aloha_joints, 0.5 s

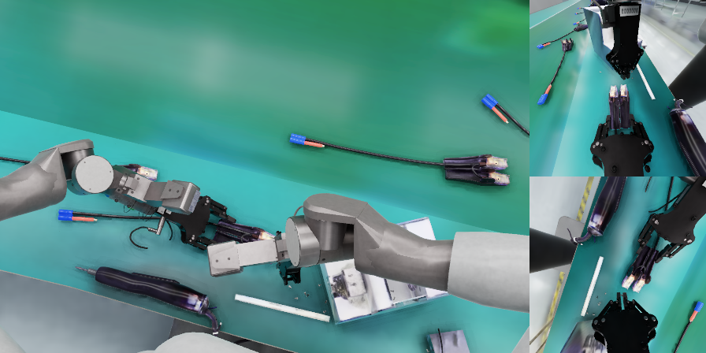R joints 89 26 -112 -114 40 52 35, 272 -4 41, -2 17 -98, 93 36 4, 5. L joints -76 62 122 -98 -46 -19 -37, 302 111 17, -7 -84 -54, -100 9 0, 45. Camera 108 -16 1061, 29 7 -95, 25 -97 0
[-1.329, 1.091, 2.134, -1.704, -0.801, -0.331, -0.645, 0.63, 1.547, 0.458, -1.955, -1.995, 0.690, 0.913, 0.605, 0.07]

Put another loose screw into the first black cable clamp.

[-1.329, 1.091, 2.134, -1.704, -0.801, -0.331, -0.645, 0.40, 1.317, 0.550, -1.739, -2.018, 0.967, 1.100, 0.251, 0.02]
